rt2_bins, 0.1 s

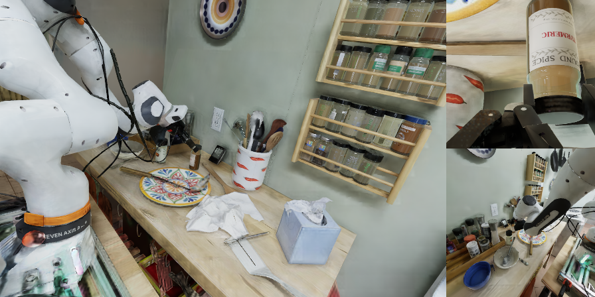R 533 210 104, 65 -22 -73, 29 96 -3, 41. Camera -86 -517 503, 69 62 -37, 71 -68 18

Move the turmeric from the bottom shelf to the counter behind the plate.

0 128 128 128 128 128 128 182
